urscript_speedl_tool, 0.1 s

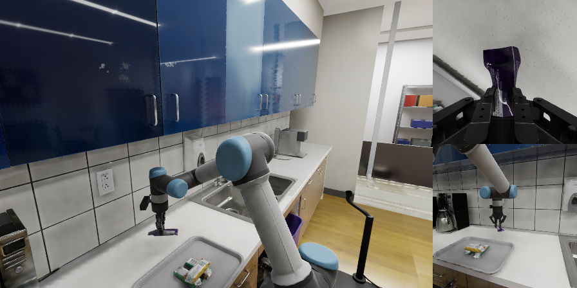R -257 623 898, 1 100 -1, -9 1 100, 18. Camera 727, 0 23 97, 100 0 0

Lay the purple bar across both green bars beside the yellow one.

speedl(in_tool([-0.093, -0.213, 0.026, -0.01, 0.00, -0.97]), a=5)
rq_move(255)
